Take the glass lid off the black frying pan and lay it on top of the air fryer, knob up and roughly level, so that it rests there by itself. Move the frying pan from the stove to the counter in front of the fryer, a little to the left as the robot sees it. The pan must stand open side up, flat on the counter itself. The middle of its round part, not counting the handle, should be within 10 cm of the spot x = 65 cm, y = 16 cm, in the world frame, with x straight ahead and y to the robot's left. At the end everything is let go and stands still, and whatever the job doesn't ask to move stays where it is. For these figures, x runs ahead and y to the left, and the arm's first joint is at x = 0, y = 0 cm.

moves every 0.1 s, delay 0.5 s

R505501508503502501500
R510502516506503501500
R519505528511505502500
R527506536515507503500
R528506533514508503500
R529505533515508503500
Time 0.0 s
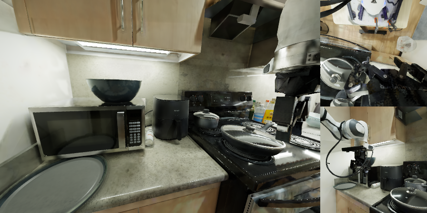C512 R586533307503600491411499455088e640442209

R530505535517508503500
R528504532516508503500
R530505533517508503500
R531504535518509503500
R529504532516508503500
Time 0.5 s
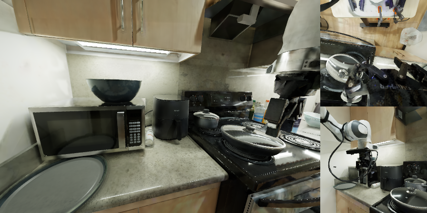C512 R592535319499600505408501462088e640442208

R529504532516509503500
R530504535517509503500
R527505533516508502500
R529507534516508502500
R529507537516509503500
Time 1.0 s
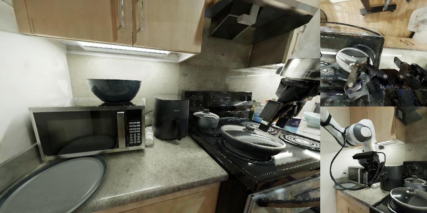C512 R602537333496597525404503471088e638442207

R527507534514508502500
R528508536514508502500
R529508539515509503500
R527508536514508503500
R526509534513508502500
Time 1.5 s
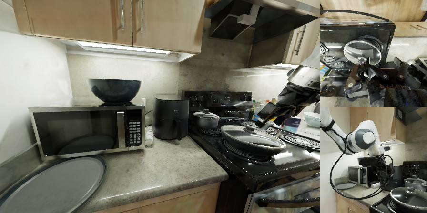C512 R610538345495589545402504481088e635441210

R523508531512507502500
R520506528511506502500
R516505524509504502500
R513503520507503501500
R510501518506503501500
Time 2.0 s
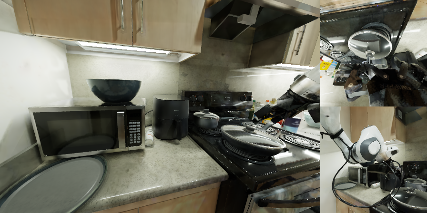C512 R620540358497579561400503491088e631438220

R509500517505503501500
R508499515505503501500
R508499515504503501500
R508499514504503501500
R509499514504502501500
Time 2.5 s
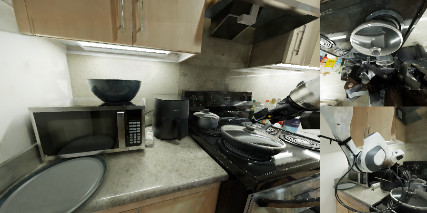C512 R626542365499572569400501497088e628437232

R507499511504502501500
R506499509503501500500
R505498507
R505497505
R505497505
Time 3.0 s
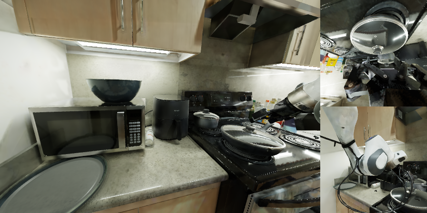C512 R627542369499569572400500499088e627437237

R505497504
R504498504
R502499503
hold
hold
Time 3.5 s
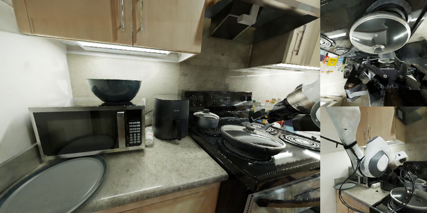C512 R628542370499568573400499500088e627437240

hold
hold
hold
R500506505500501501500
R500513510501502502500
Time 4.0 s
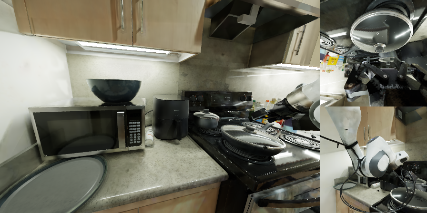C512 R629542371500567574400500500088e627437241

R500519515501502503500
R500524519501502503500
R501523519
R500521519
R500518517
R499516516
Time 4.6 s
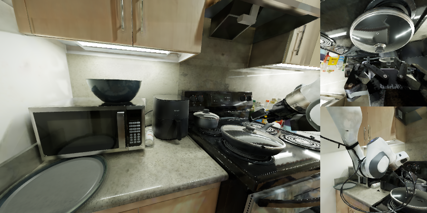C512 R629544373500566575400499502088e627438245

R499514514
R499513513
R498510510
R498507507
R497504505501500500460
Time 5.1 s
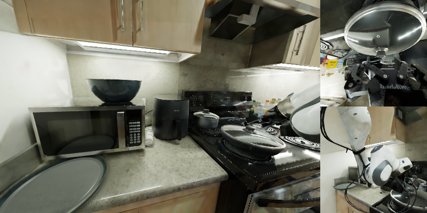C512 R629551378500566575400497503088e628440256

R497501503501500500460
R497500501500500500460
R496499500500499500460
R496499500500499500460
R496499500500499500460
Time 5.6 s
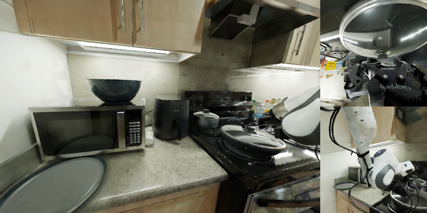C512 R630555382500566575400497503085e629442263

R499500499500500500460
R500500499500500500460
R500500499500500500460
R500500499500500500460
hold
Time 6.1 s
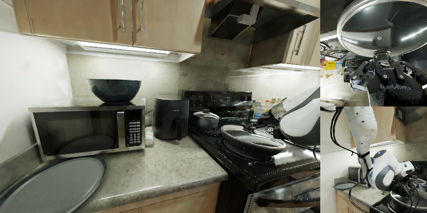C512 R629555382500566576400497503047e629442264

hold
hold
hold
R500490496
R500480493
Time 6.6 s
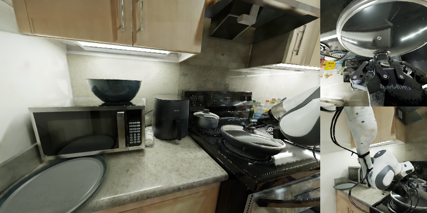C512 R629555382500566575400497503047e629442263

R500466489
R500453485
R497438487
R494429488501500500490
R492432492
R491438494502499500490
R494455496
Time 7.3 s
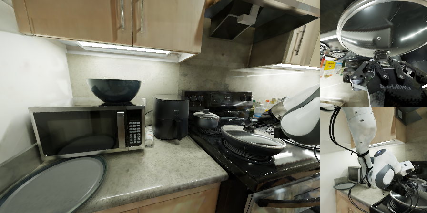C512 R629553381500567574400497502047e629441259

R497470498
R499481499
R500486500
R500486500
R500486500
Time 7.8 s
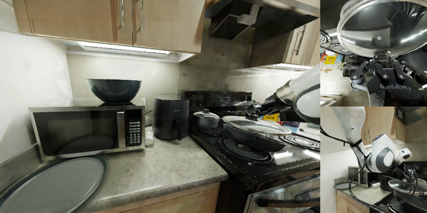C512 R626535379499567574400498500047e628437243

R500488500
R500492501
R500496501
hold
R500502501
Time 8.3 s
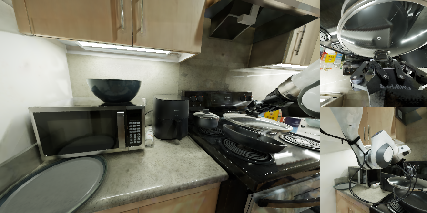C512 R626532379499566575400497501047e628437239

R500502501
R500502501
R500502501
R500502501
R500502501
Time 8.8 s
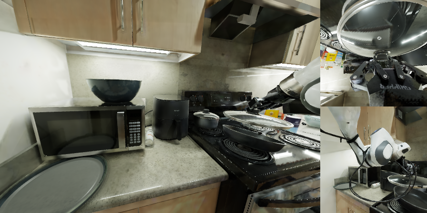C512 R626530379499566575400497501047e628437237

R500502501
R500502501
R500502501
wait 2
R500499502
R500498502
R500498502
R490494502501498500490
R479490503501496500490
R467485504501494500490
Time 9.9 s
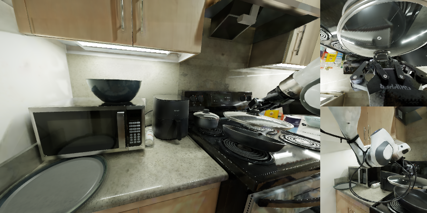C512 R626530379499566575400497501047e628437237

R459481503501493500490
R458480502501493500490
R457479501500493499490
R457478500500493499490
R456477499500493499490
R468482498500495499490
R469483498500495499490
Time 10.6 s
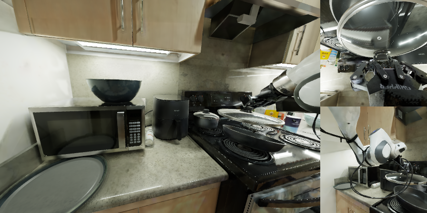C512 R615526381493564576400497493047e628437237

R467483498500494499490
R461481499500493499490
R469484498499495499490
R469483499499494498490
R468482500499494498490
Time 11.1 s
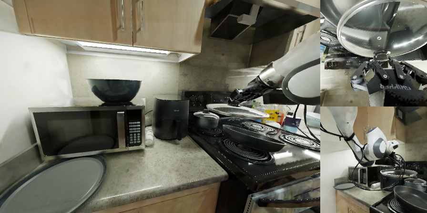C512 R599519382486563577401498484047e627437236

R462480501500493498490
R471485500500494498490
R469486503500494498490
R467487506500494498490
R461486509500493498490
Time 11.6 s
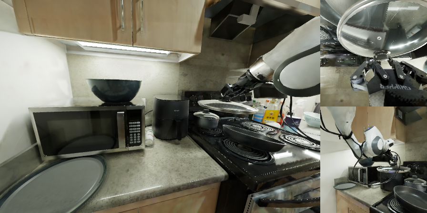C512 R586513383480562576403499476047e627437236

R468490509499494498490
R467491514499494498490
R465492519499494498490
R461491524500494498490
R469494520499495498490
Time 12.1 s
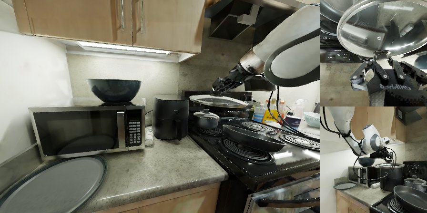C512 R573507384475561575405500468047e626437237

R469496525499496498490
R469498530499496499490
R466497535499496499490
R472499529499497499490
R472501532
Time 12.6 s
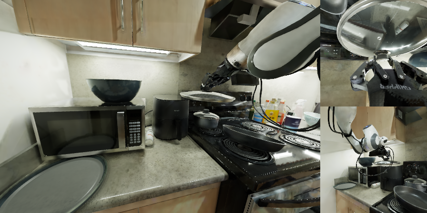C512 R560502389471561574408501462047e624438243

R472502536
R471502541
R477502533
R476502535499499500490
R475503537
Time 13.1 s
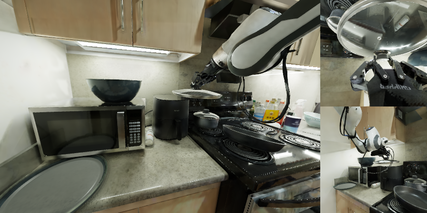C512 R551501398468561573409502459047e619440254

R474502537
R471502541
R470502544
R474502539
R473502541499499499490
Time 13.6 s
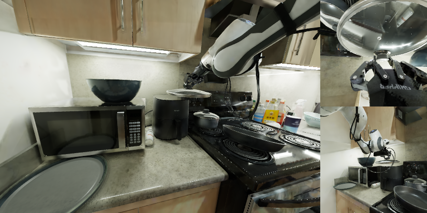C512 R544501410468561573409502458047e615444265

R472503543
R478502534
R477502535500498500490
R476502536
R475502538
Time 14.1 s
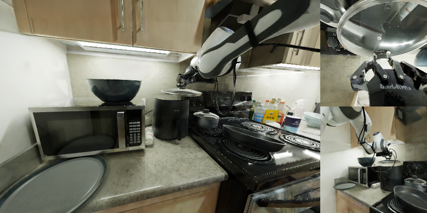C512 R535501423468561572409502458047e609451277

R474503538
R479503530
R481506526
R483508522
R486508518
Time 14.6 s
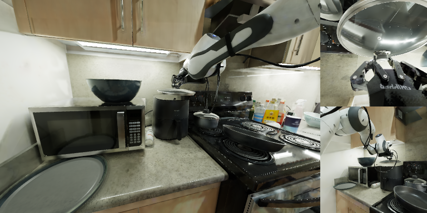C512 R528502434468561572409502458047e604461287

R488510514
R490511511
R492511508
R494509505
R495509504498498500490
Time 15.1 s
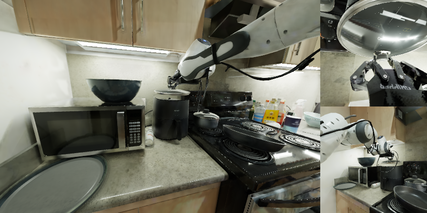C512 R523503443468561573409503458047e600471295

R496509502498498500490
R496510502498498500490
R496511501
R496509500
R496507500
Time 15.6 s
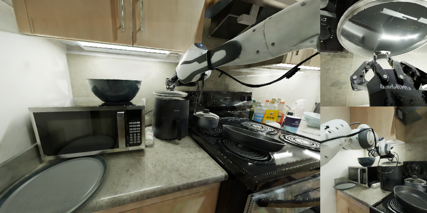C512 R521506446468560573409503458047e598477298

R496504500
R497502500
R497502499
R497503499
R497503499
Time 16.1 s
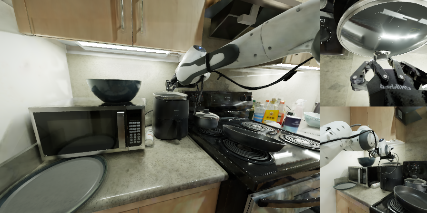C512 R521509447468561572409503458047e598478299

R499503500
hold
hold
hold
R501500500500500500525
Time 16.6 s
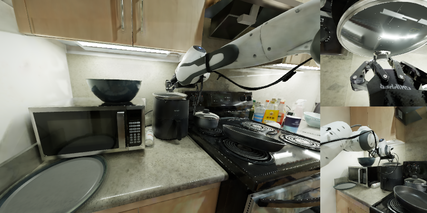C512 R520509447467561572410503457047e597479299

R500500499500500500525
R500500499500500500525
R500503499500500499519
R501510498499500499511
R501512497
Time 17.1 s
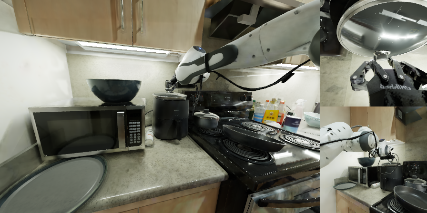C512 R520509447467562571410502456047e597479299

R501511497
R501508498
R501504499
hold
hold
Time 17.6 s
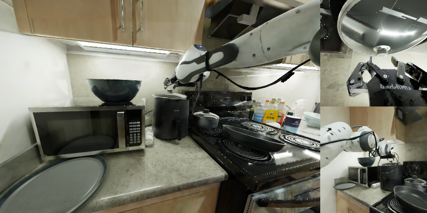C512 R520507447466561572410502456072e597480299

R501498500
R501498500
hold
hold
hold
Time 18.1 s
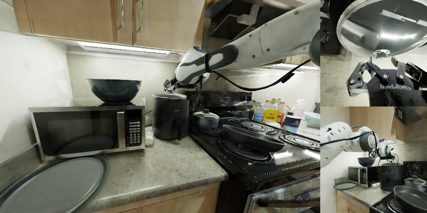C512 R520510447466562571410502456072e597479299

hold
hold
hold
hold
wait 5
R502496494
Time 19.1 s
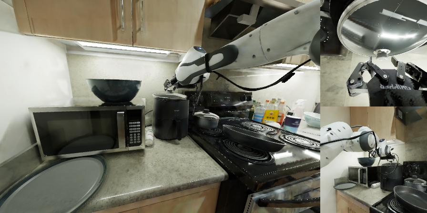C512 R520509447466561571410502456072e598479299

R505491488
R509486480
R513482473
R519482468
R523484465497501500500
R531489465496502499500
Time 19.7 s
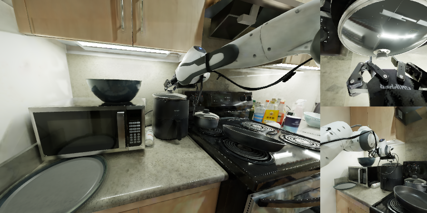C512 R520509446466561572410503456072e598477298

R536494465495503499500
R541499466495503500500
R544503468495504500500
R533504475496503501500
R532504476495503501500
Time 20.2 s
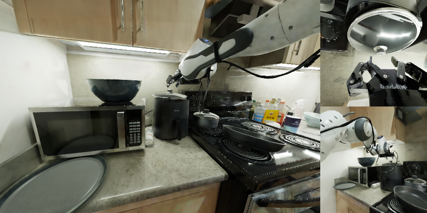C512 R526502438467561572410503456072e603465290

R532504476495503501500
R527503479496502501500
R531503479495502501500
R533503478495502501500
R531503480495501501500
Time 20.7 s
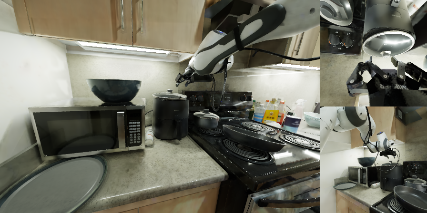C512 R541502429472566570408504460072e610454280

R533504479495501501500
R534506478494501502500
R533507479493501502500
R535509479492501502500
R535511480491500502500
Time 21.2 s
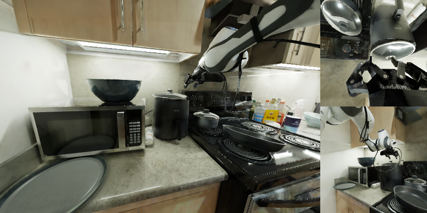C512 R555504422476569568406502465072e615448273

R535512480491500503500
R522507486493499503500
R521508487493499503496
R522511487492499504500
R527514487490499505500
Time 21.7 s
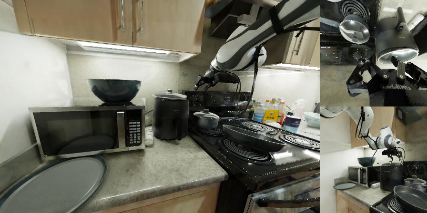C512 R571508416477574563405497469072e619444266

R521510491492499504500
R522509492492499505500
R523510491492499506500
R527513490491499506500
R521508494493499505500
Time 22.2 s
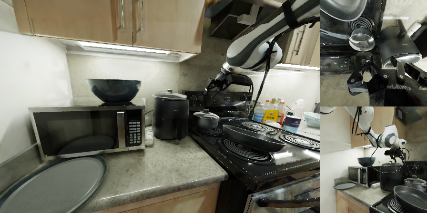C512 R585515410477580556404491472068e622442262

R522508494492499505500
R522509493492499506500
R527512492491499507500
R520508495493498506500
R522508496493498506494
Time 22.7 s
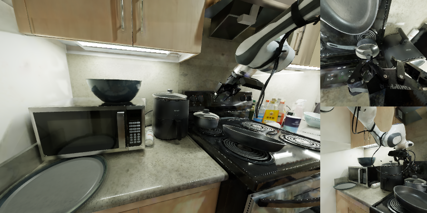C512 R598521405474584547404484477068e625441261

R522510496492499506494
R527513496491499507495
R520509501494499506500
R521511503494499506500
R522513503493499507500
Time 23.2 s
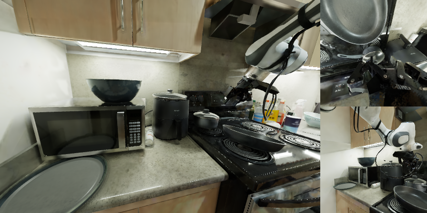C512 R610528400471588538405477481067e627441261

R526515502491499507500
R521510507494498507500
R522510509494498507500
R524511509493499507500
R528514507492499508500
